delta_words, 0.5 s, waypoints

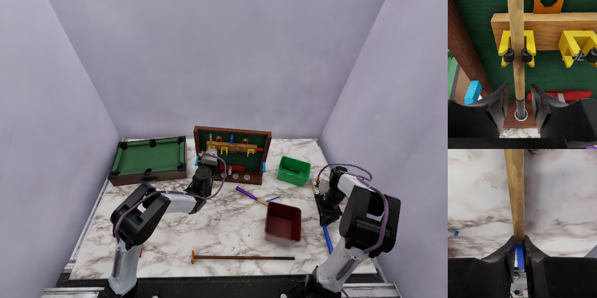R 419 820 358, 0 100 -1, 100 0 -4, 14. L -48 705 592, 11 1 99, 99 1 -11, 32. Camera 840, 1 73 68, 100 -1 0

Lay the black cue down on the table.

R close 14 L right 0 close 32
